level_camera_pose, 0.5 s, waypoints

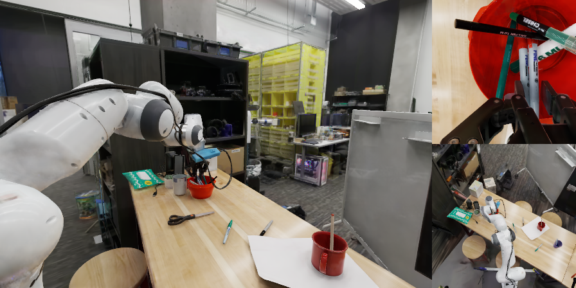R -93 386 1030, 5 99 14, -82 12 -56, 26. Camera 460, 0 19 98, 100 0 0
R477596507505599514418512444026

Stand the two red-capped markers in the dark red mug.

R477596508505599514418512443026
